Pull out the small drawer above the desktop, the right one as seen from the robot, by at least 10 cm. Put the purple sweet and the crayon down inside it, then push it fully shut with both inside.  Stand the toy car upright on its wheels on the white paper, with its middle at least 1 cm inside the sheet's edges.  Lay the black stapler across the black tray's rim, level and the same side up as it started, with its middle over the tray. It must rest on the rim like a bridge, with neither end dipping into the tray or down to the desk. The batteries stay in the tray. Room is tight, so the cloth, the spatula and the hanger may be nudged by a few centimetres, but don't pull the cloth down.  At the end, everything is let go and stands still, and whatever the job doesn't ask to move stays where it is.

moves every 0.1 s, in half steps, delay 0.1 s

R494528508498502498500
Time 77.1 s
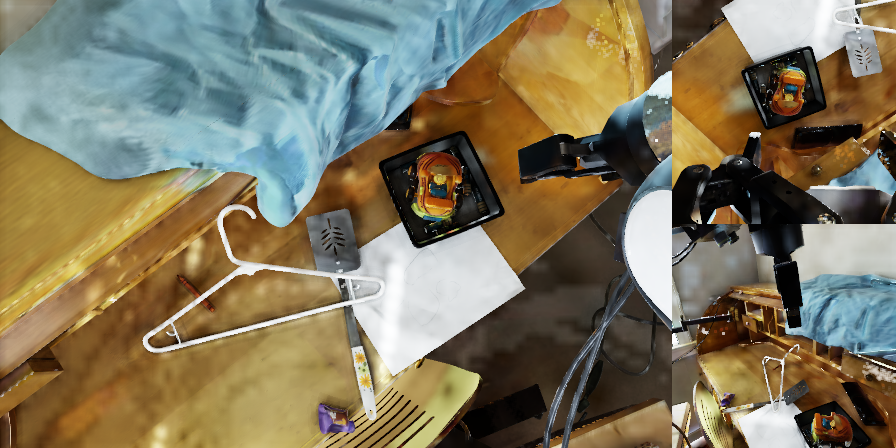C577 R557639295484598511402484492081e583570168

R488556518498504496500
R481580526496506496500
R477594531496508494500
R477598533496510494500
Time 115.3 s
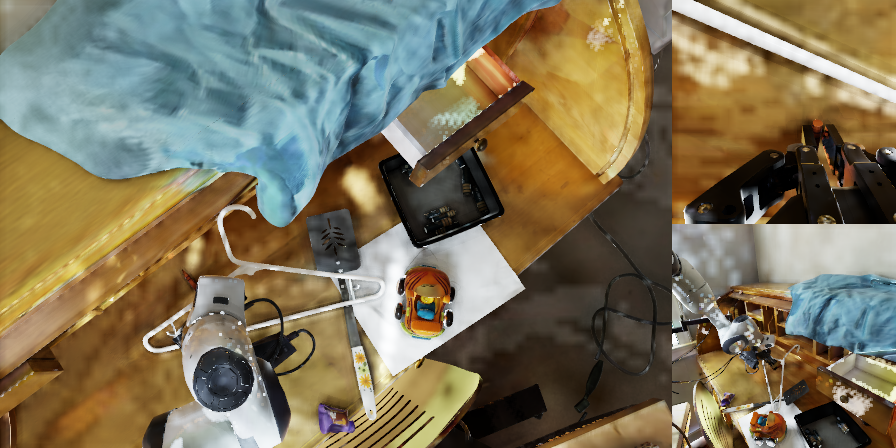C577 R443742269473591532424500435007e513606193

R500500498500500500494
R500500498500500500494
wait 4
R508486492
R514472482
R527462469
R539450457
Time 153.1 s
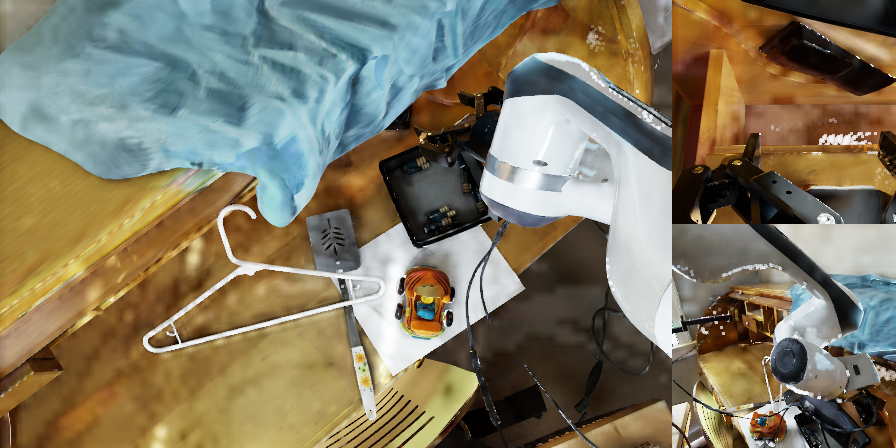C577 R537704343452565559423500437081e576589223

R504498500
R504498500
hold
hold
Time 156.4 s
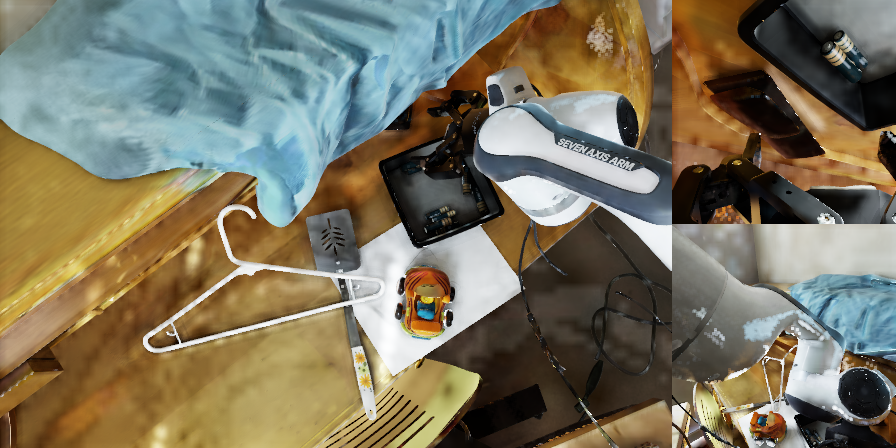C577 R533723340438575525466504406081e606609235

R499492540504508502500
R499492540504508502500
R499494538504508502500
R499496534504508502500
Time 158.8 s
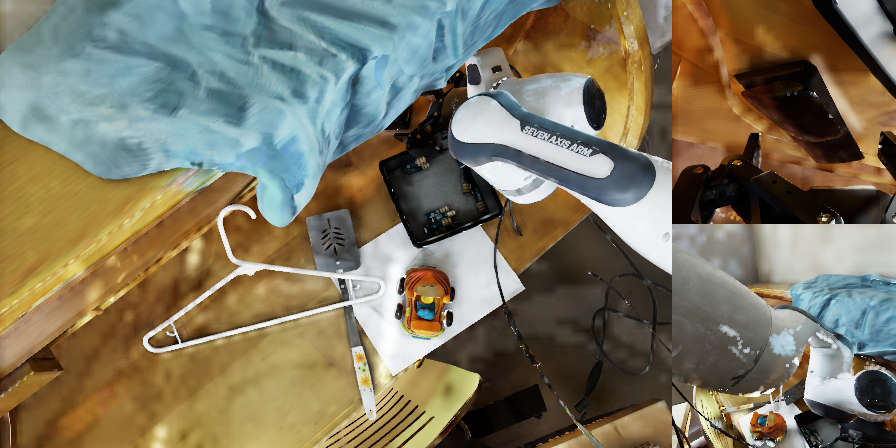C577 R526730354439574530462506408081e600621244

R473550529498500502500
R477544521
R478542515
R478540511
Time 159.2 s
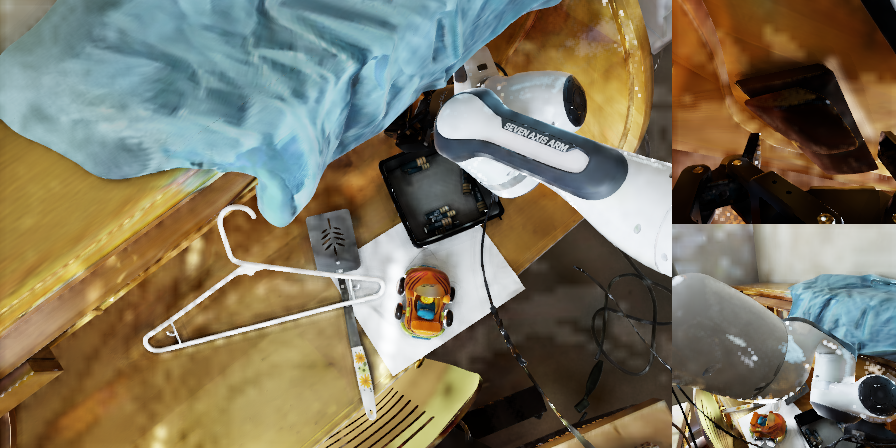C577 R523734356439574530462506408081e597626247

R482538508
R484538508
R488534508
R490532508
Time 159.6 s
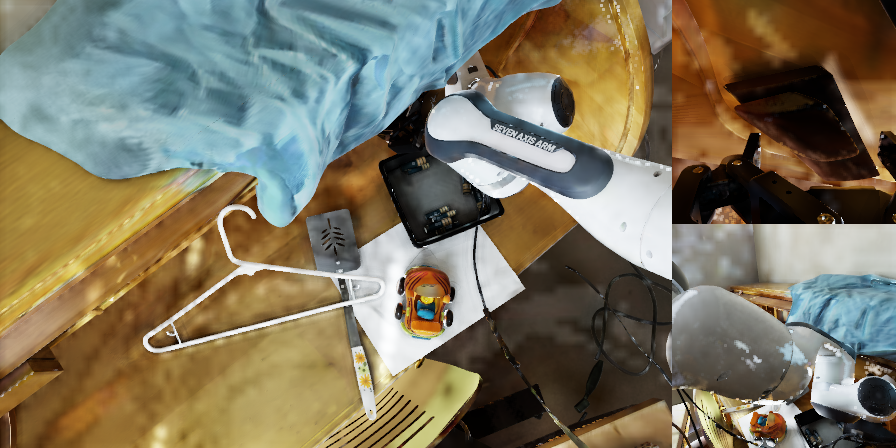C577 R520737356439574529463505407081e596628248

R490532508
R492530508
R492528508
R494526508
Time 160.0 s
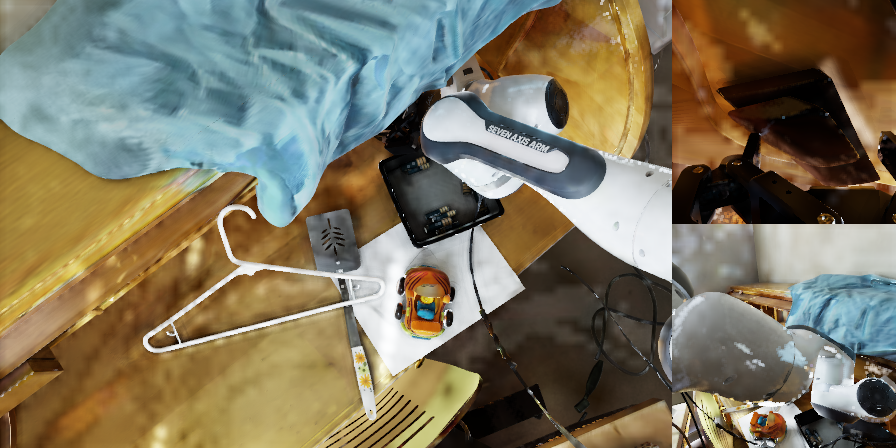C577 R519738357438573529463505407081e595630248

R496526506
R498524506
R498522506
R498522506
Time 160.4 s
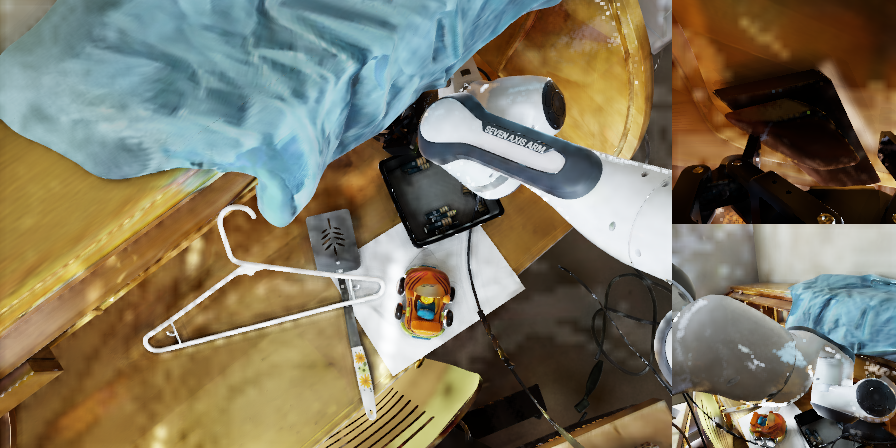C577 R518739357438573529463505407081e594631249

R500520506
R498518506
R498514504
R500506504
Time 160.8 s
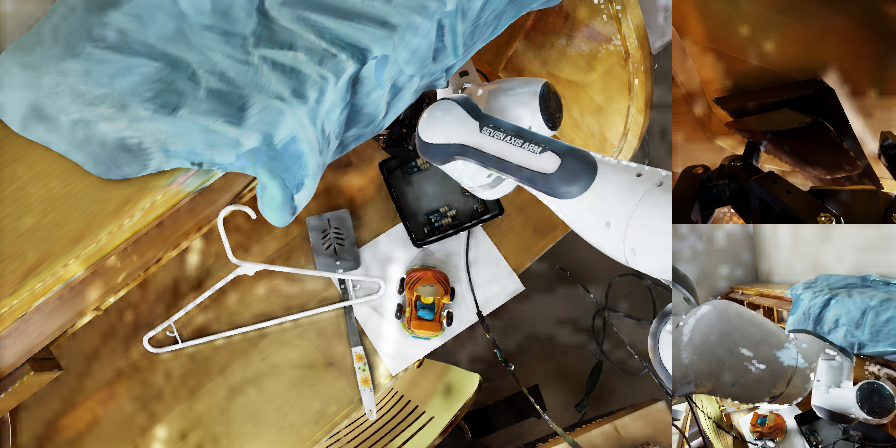C577 R518741357439574529462505407081e594632249

R500502502
hold
hold
hold
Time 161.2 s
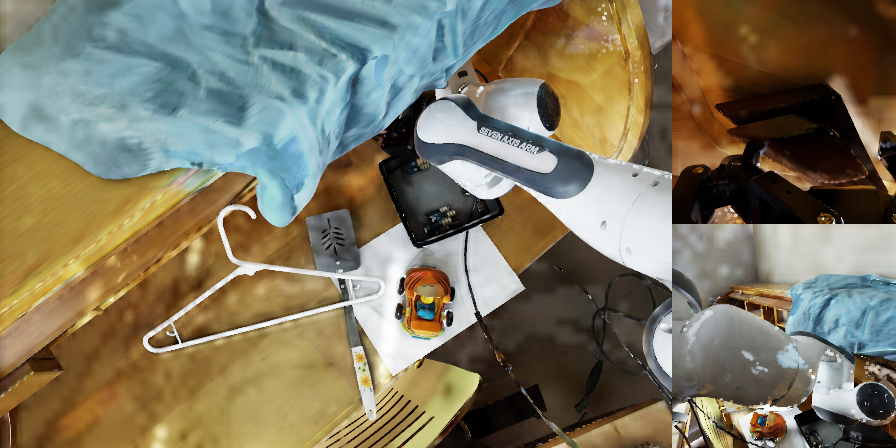C577 R518742358439574529462505408081e594633249

hold
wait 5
R500498496500500500460
R500498496500500500460
R500498496500500500460
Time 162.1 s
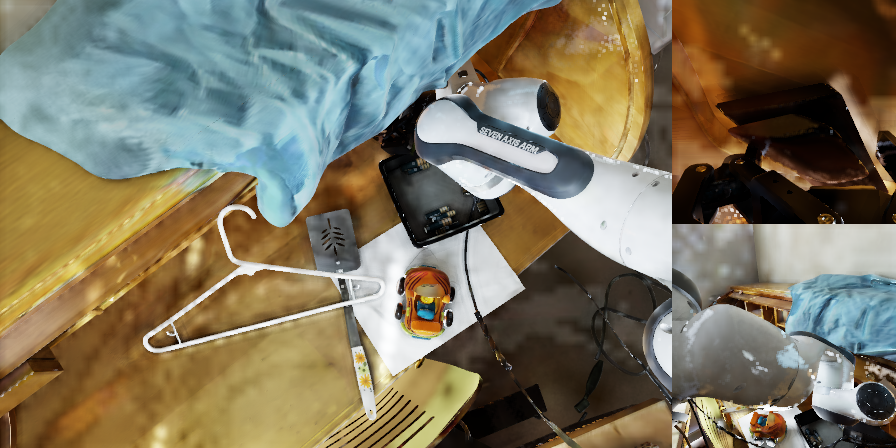C577 R518741358439574529462506408069e594633249

R500500496500500500460
R502500494500500500460
R502502494500500500460
R502502494500500500460
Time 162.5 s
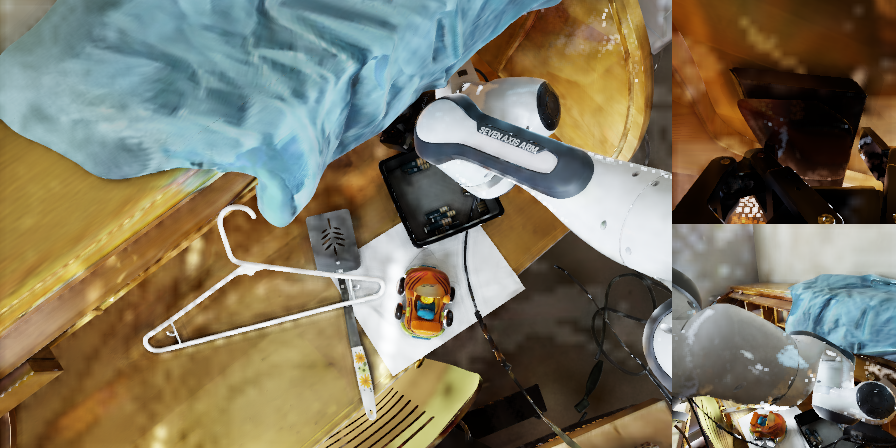C577 R518741358439573530462506408058e593633249

R502502494500500500460
R502502494
R502502494
R502502494
R502502494
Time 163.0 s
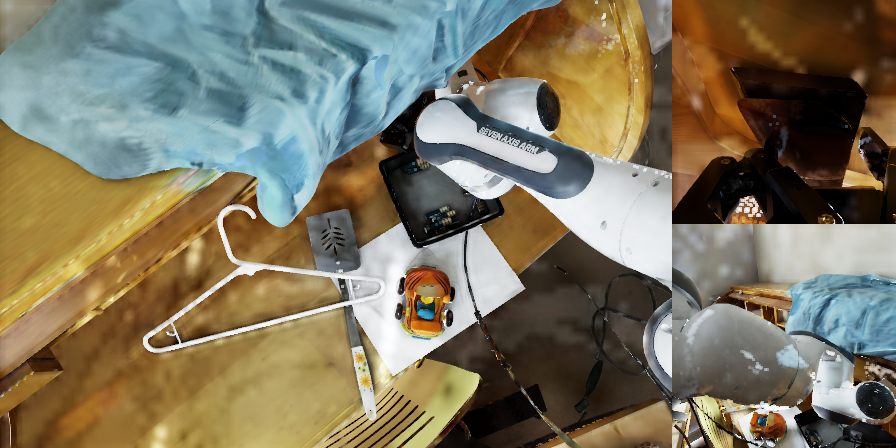C577 R518741358439573530462506408058e594633249

R502502496
R502502496
hold
hold
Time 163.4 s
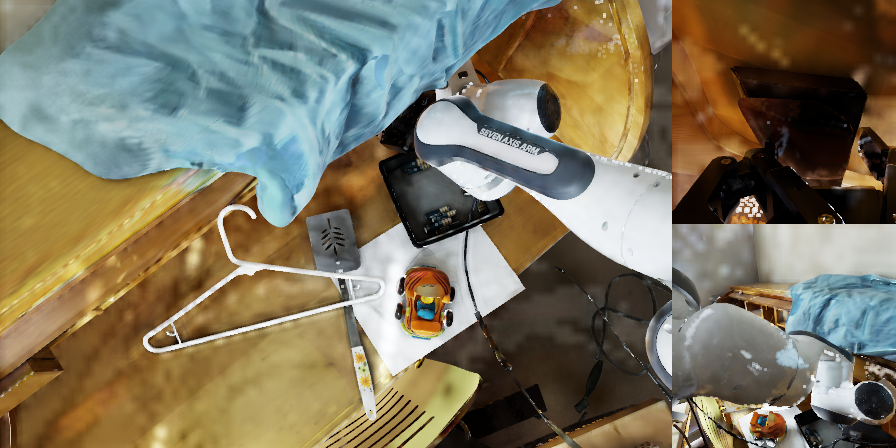C577 R518741357439573530462506408057e594632249

hold
R504490496
R506478492
R510468488500498502490
R510456488
R510446490
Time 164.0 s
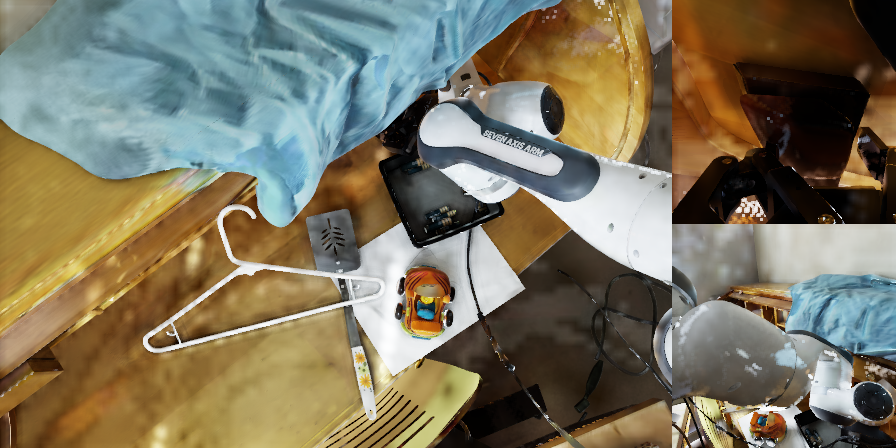C577 R520740355439574529462505408055e596630248

R508438492504498504490
R506430494504498504490
R504426496504498504490
R504426498506498504490
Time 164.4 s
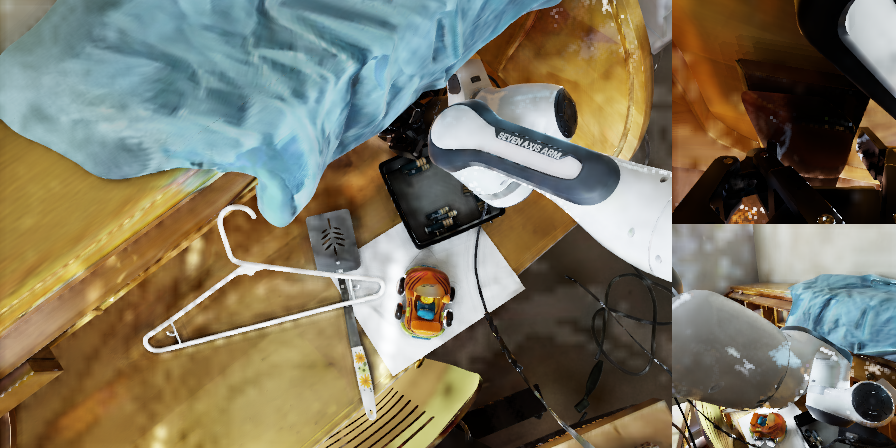C577 R522736353438573529462504408055e599627246

R502424498506498504490
R498436502506500504490
R496448506
R494458510
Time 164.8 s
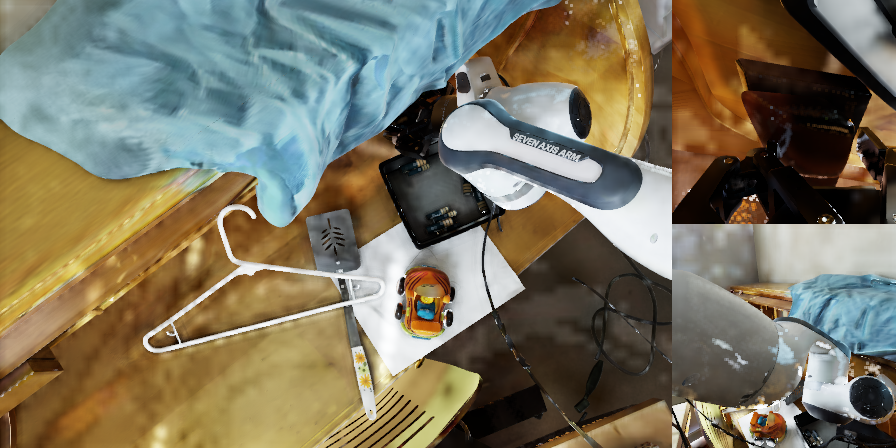C577 R524731351437573529462504407055e602623244

R492462514
R492464518
R491462522506500504490
R494466520
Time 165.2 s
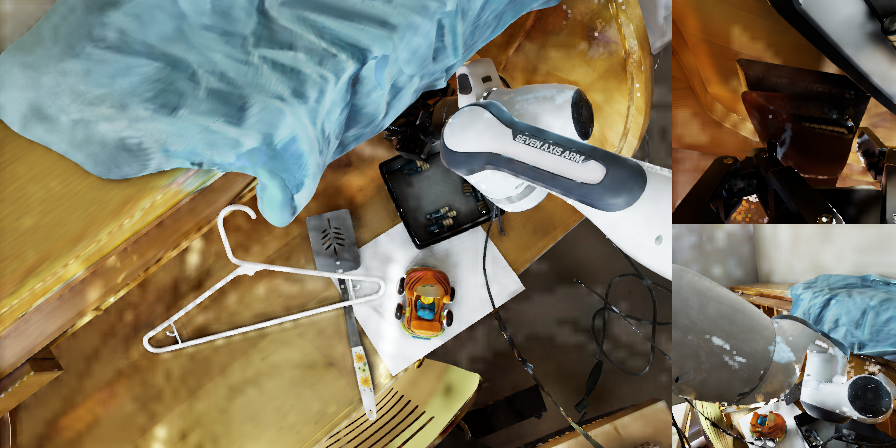C577 R523730350437572529462504407055e602622244

R496476516
R498488512
R500498508
R500504506
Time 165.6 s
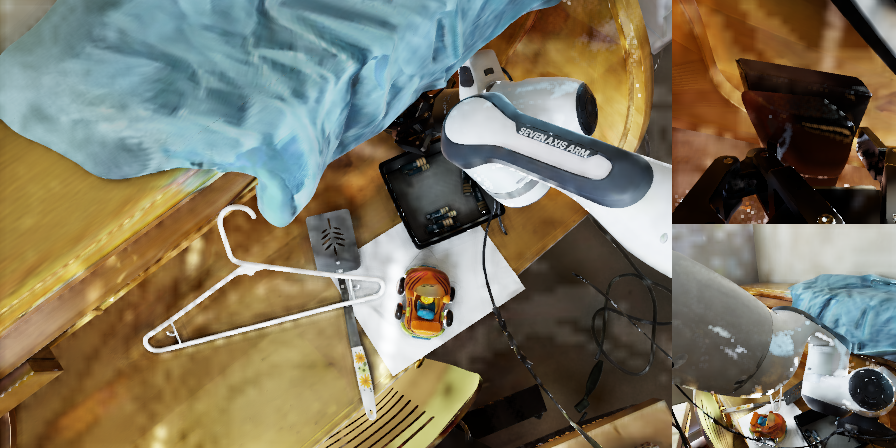C577 R523726352437571531462506408055e602621243

R498506504
R498506502
R498506502
R498506502
R498506502
R498506502
R498506502
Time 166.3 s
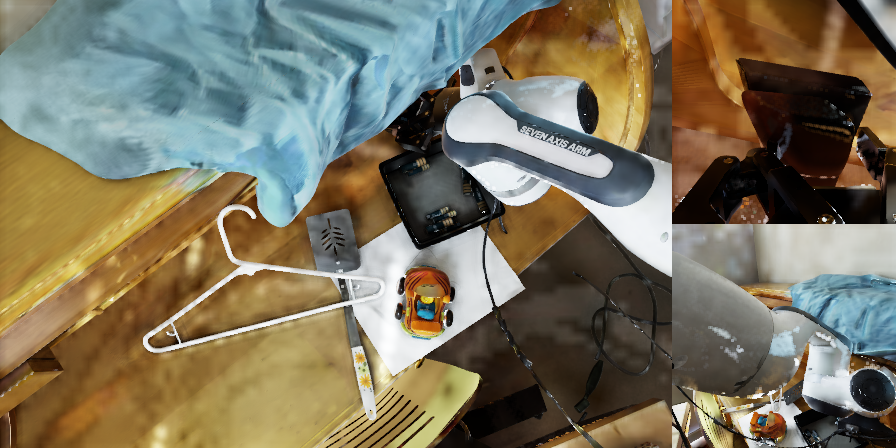C577 R523726352436571530462506408055e602621243

R498504500
hold
hold
hold
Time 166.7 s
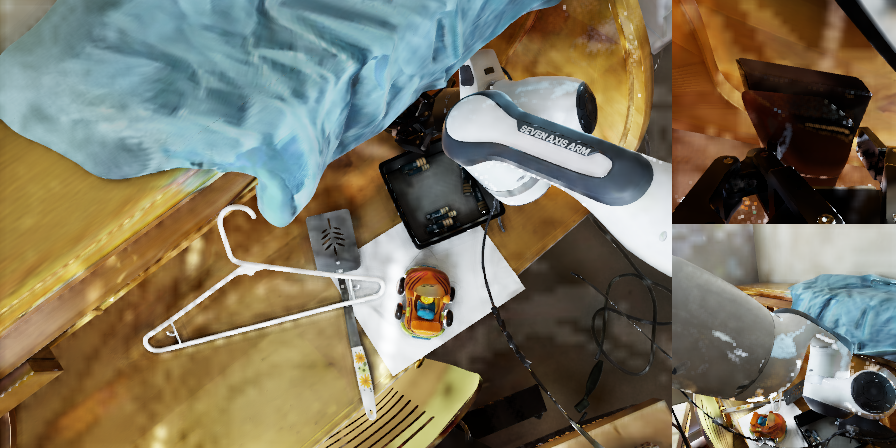C577 R522727352436571530462505407055e603621243

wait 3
R527478479494512502490
R549456457490524506490
R564450432488538502490
R568448408486546498490
R550462411488536494490
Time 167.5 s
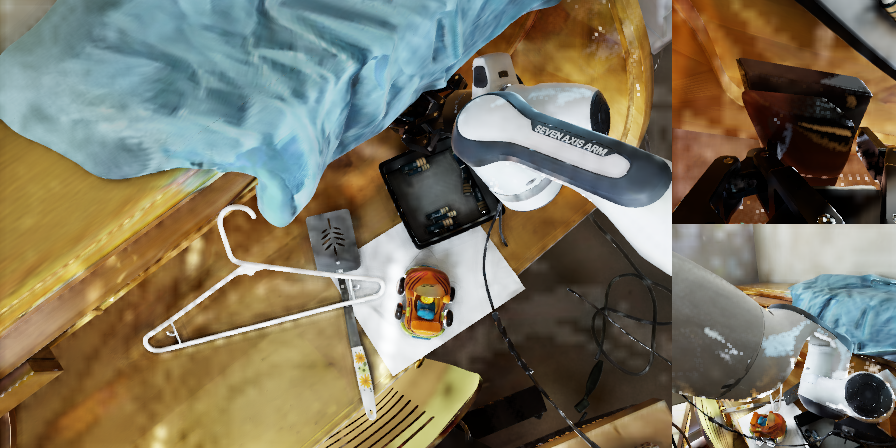C577 R529723350438569536450501413055e605617240

R542474399486538490490
R541482395484542488490
R536484409488536488490
R540482403488538488490
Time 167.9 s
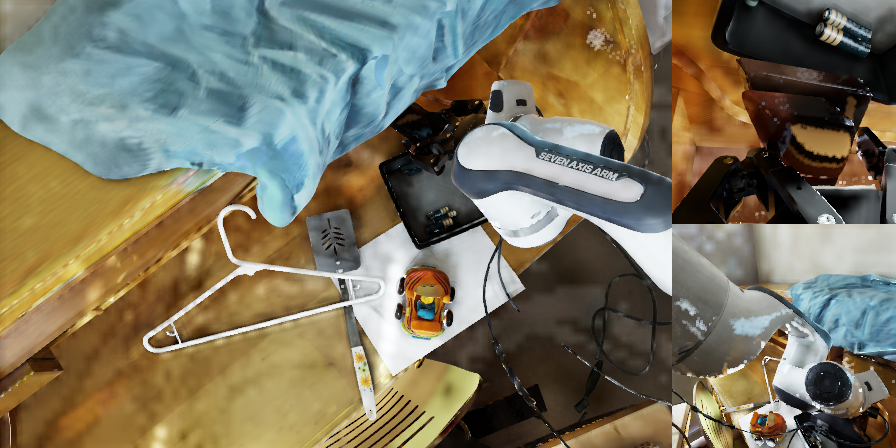C577 R533721339447574542436497423055e605607234

R546480399488542488490
R544480413490538490490
R546480405488540488490
R550478401488544488490
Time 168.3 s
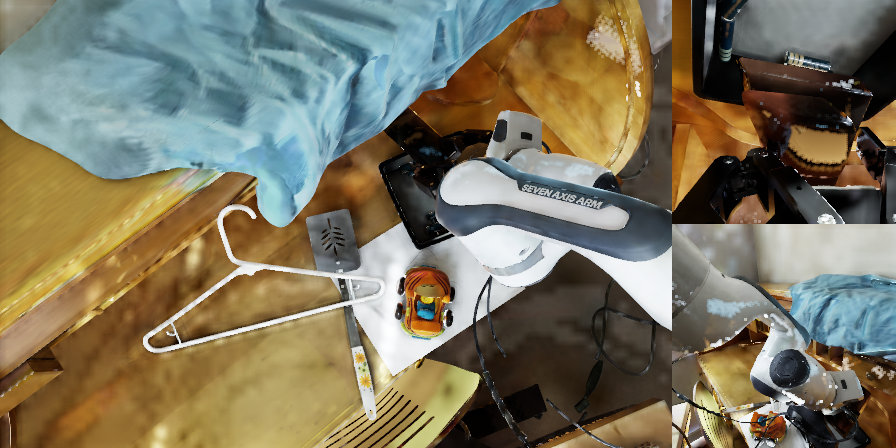C577 R537721328457578546424496435055e602600230

R544478415490536488490
R542484415492536488490
R540488419492536488490
R534490435494530488490e453454463
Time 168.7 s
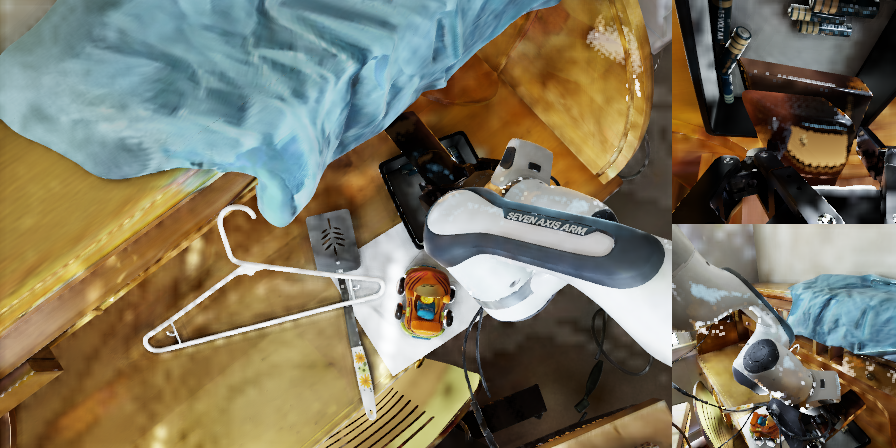C577 R542721318468582547414496450055e598594226

R525504451496520490490
R521512468500514492490
R520512480502510494490
R518520486502508496490
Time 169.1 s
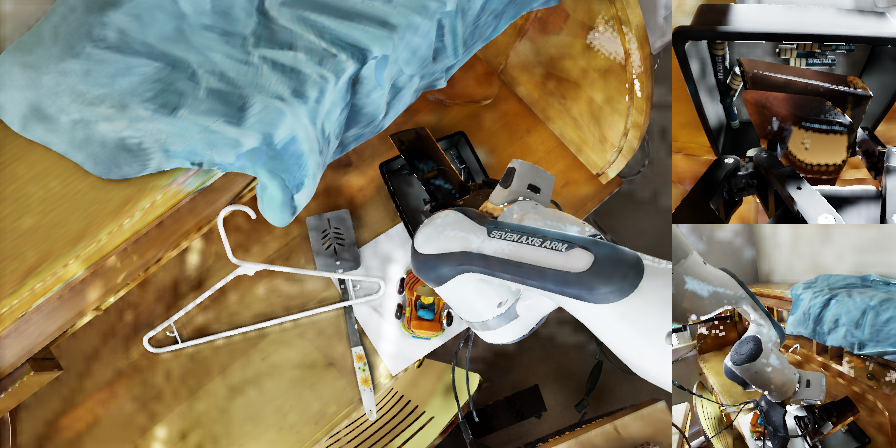C577 R544722313474584548411497455054e595592225

R512522490502506498490
R508524492
R506522494e508518516
R504514498e504512512
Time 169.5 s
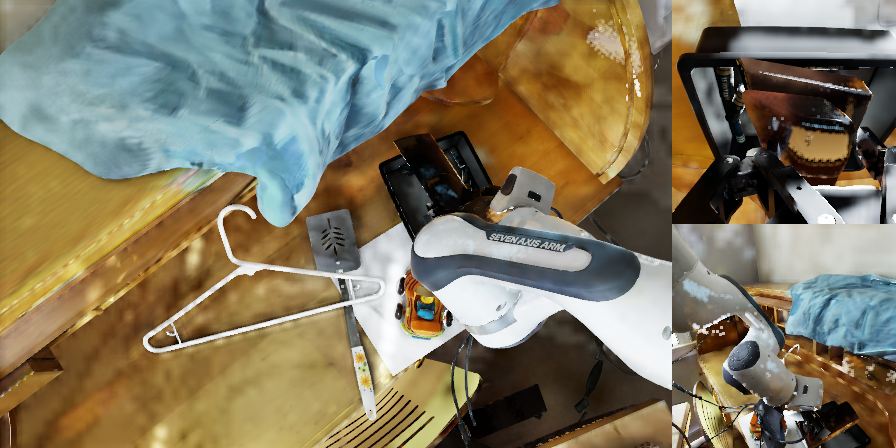C577 R545726312475584547410497457054e596594226

R502512498
R500510496
R500510494
R502512494
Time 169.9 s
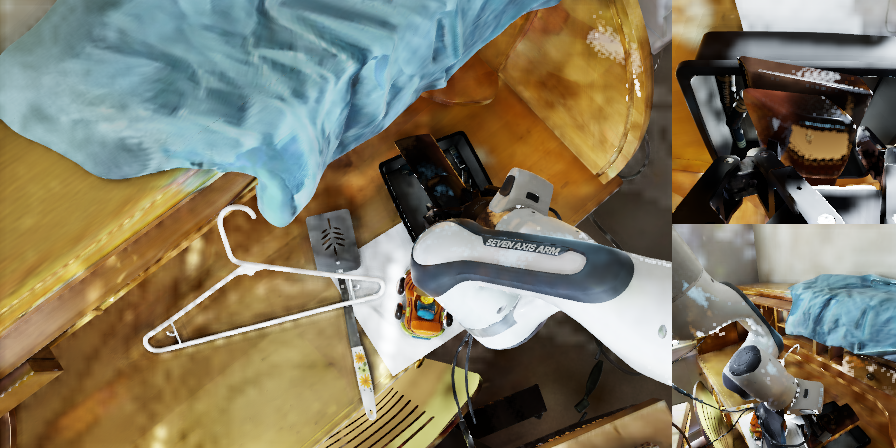C577 R545728312475584548410498456054e597596228

R502512494
R502510494
R502508494e498504504
R502506494
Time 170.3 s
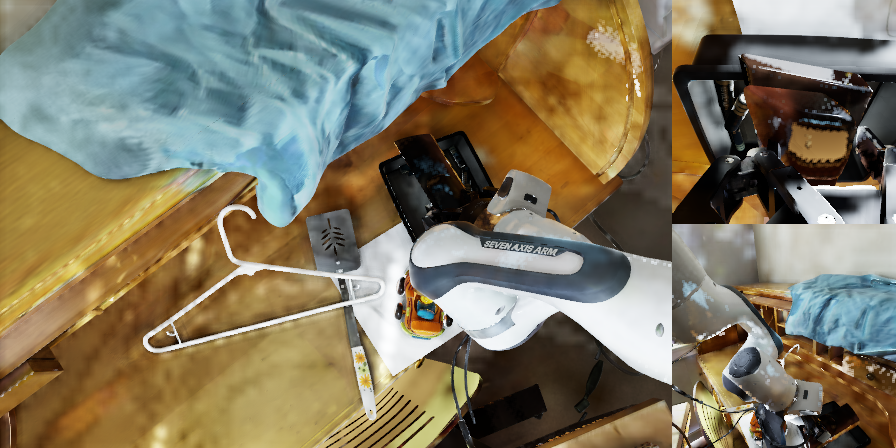C577 R545729312475584548410498456054e597596229

R502504494
R502504490
R502504490
R502502492
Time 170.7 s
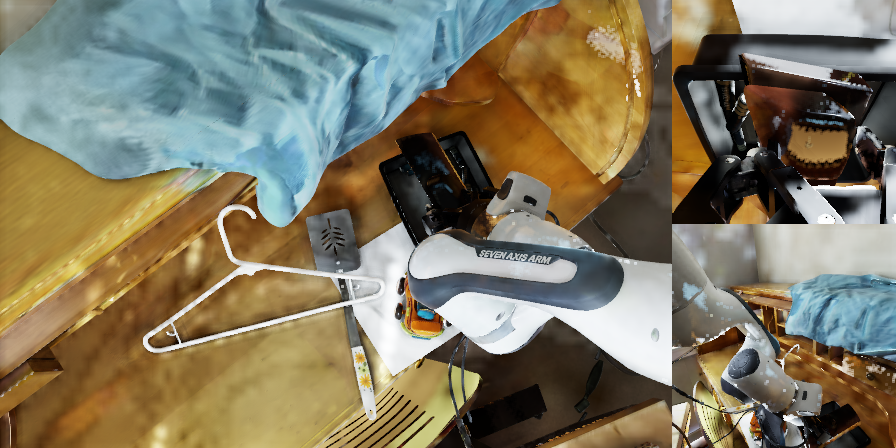C577 R545729312476584549409499457054e597597229

R502502494
R500502494
R500502496
R500502496
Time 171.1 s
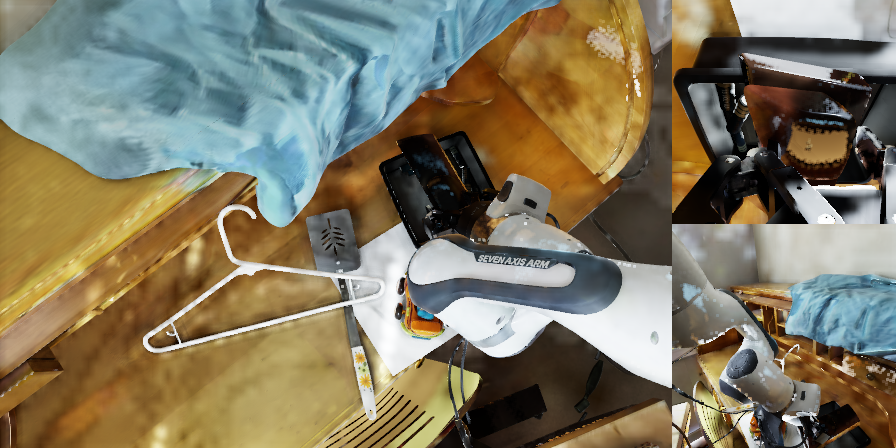C577 R545729312476584549409499458054e597597229

R500502496
R500502496
R500502496
R500502496
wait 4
R500502496498500500527
R500502496498500500527
R500502498498500500527
R500498502500500500520
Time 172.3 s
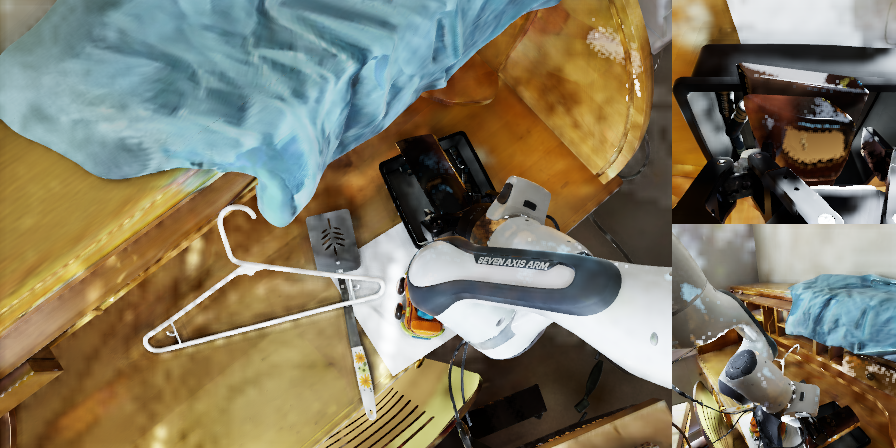C577 R546730310476584548409498458070e597597229

R498490512502500500511
R498490514
R498490514
R498490514
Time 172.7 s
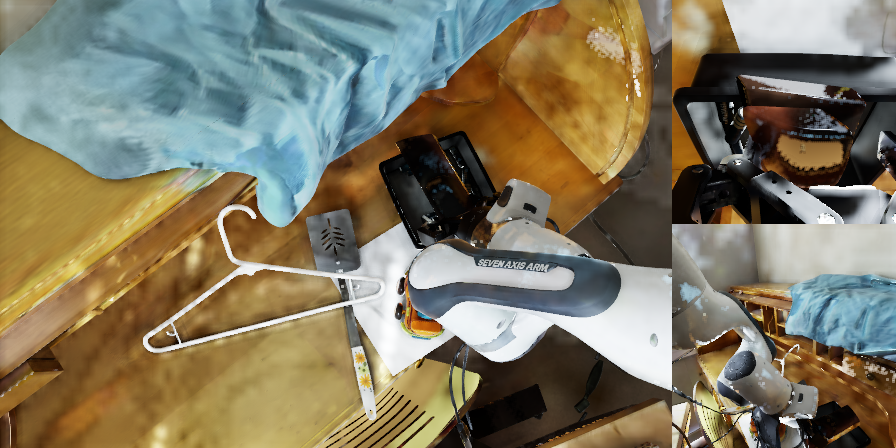C577 R546730310476584548409499458081e597597229

R498492510
R498494506
hold
hold
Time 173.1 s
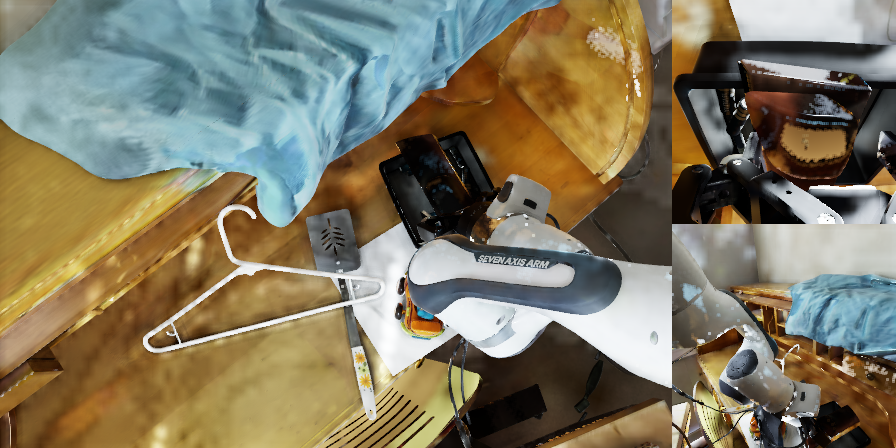C577 R545729312476584549409499458081e596597229

hold
R502458496
R502414496
R502372496
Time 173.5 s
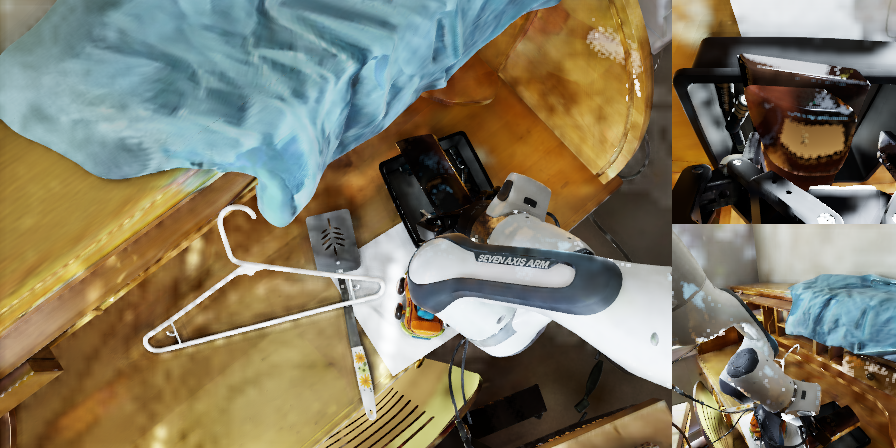C577 R545726312475584549410498457081e594593225

R506348492
R512384484
R519434476
R521478472498504496500
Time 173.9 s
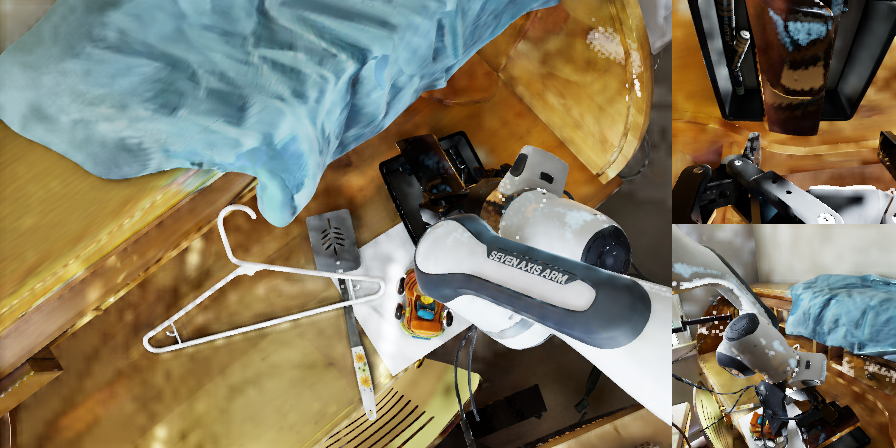C577 R543707314474583550410498456081e587582213

R519504476
R514510484
R512510490
R506506496
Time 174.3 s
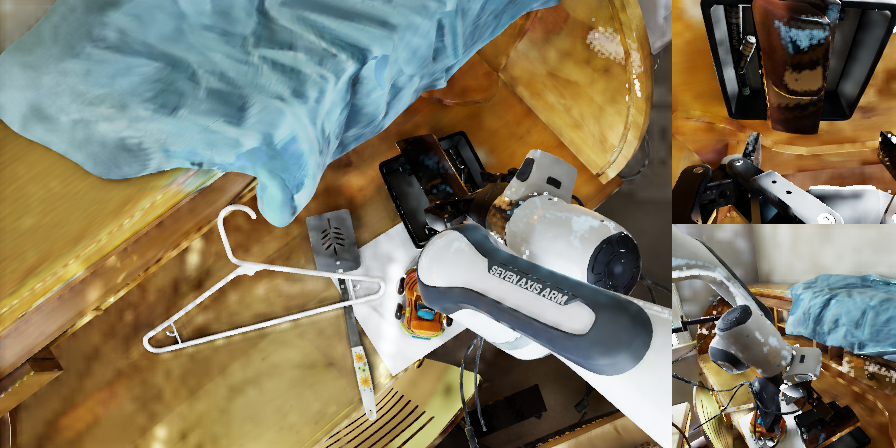C577 R545707312476584549410499457081e585579208

hold
R496500502
R496500504
R498500504
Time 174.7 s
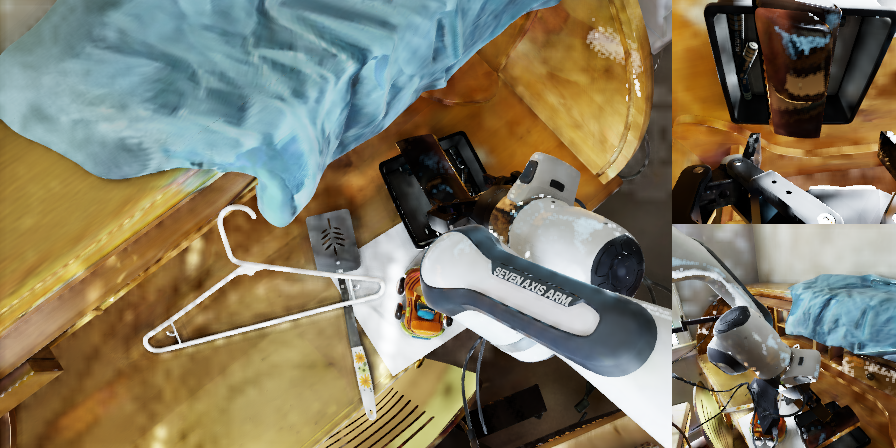C577 R545707311476584549409498458081e585579208

R500500504
R500500504
R500500504
R500500504
R500498504
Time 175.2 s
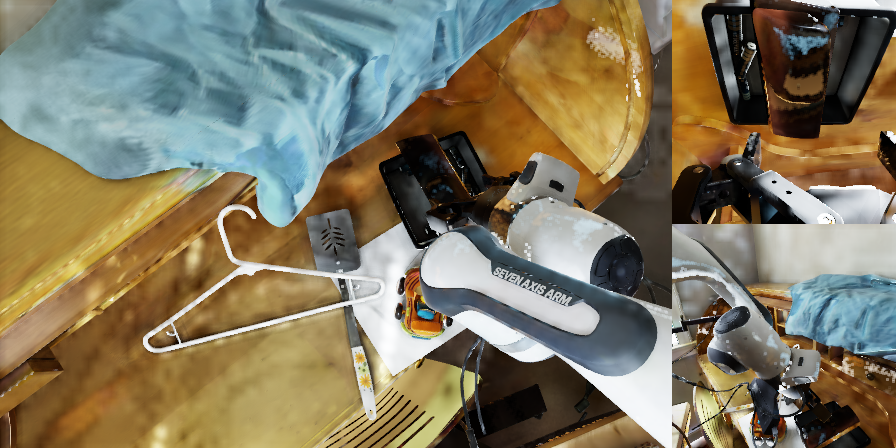C577 R545707311476584549409498458081e586579208

R500498504
R500498504
hold
hold
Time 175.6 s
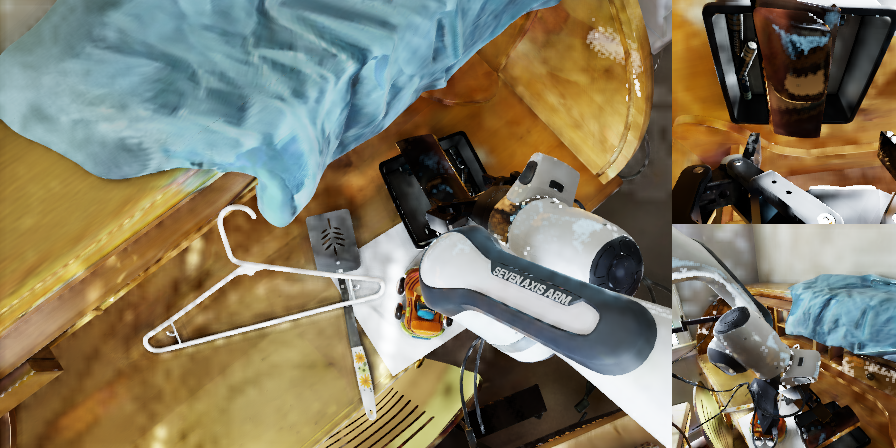C577 R545707311476584549409498458081e586579209

hold
hold
hold
hold
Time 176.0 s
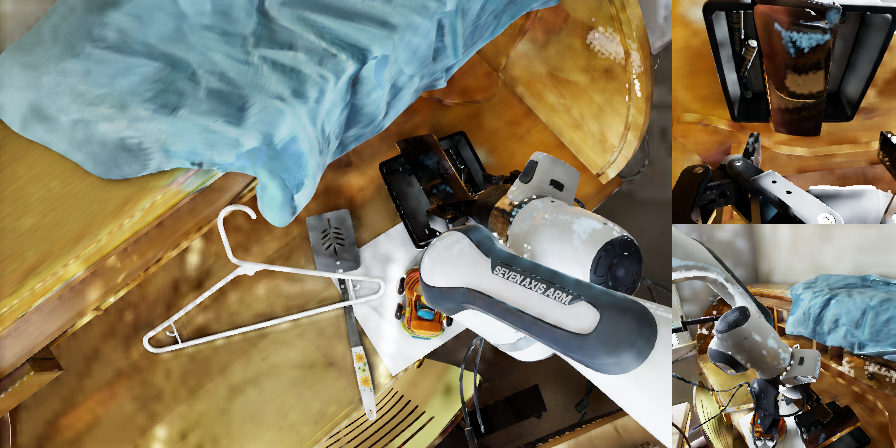C577 R545707312476584549409498458081e586579209

hold
hold
hold
hold
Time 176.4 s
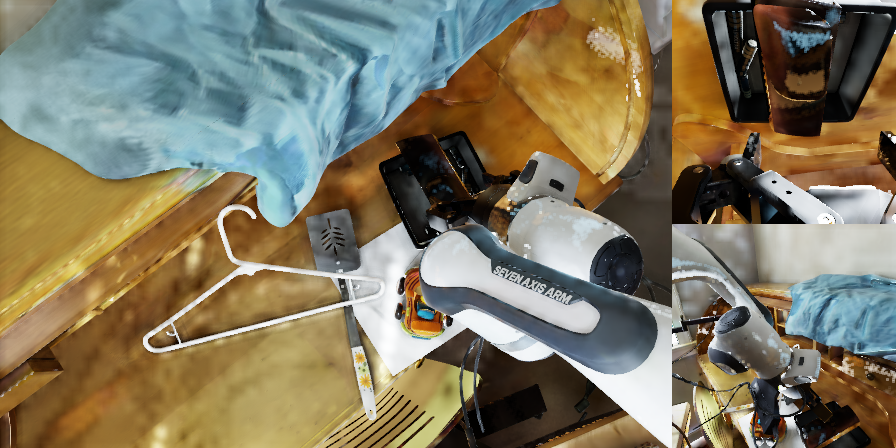C577 R545707312476584549409498458081e586579209

hold
hold
hold
hold
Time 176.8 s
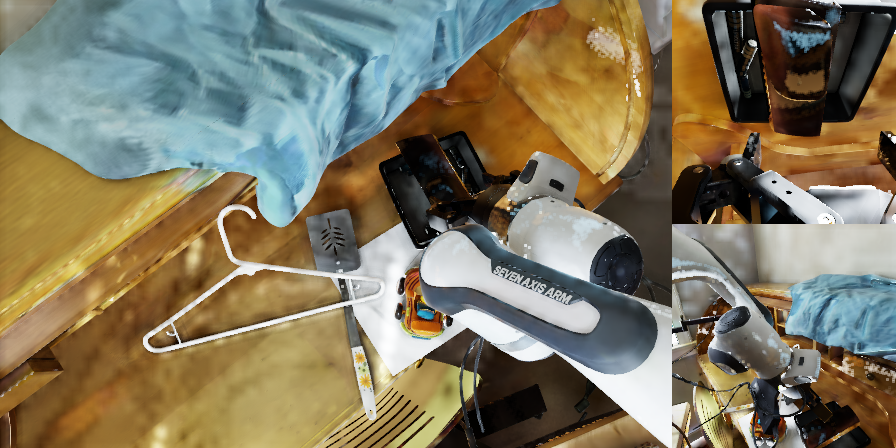C577 R545707312476584549409498458081e586579209

done
